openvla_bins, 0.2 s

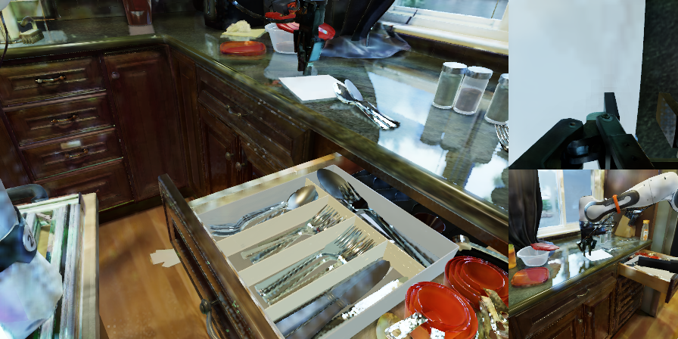R 134 -268 875, -2 84 54, -27 -53 80, 35. Camera 278, 0 -84 -55

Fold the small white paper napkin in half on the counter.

128 128 128 128 128 128 98
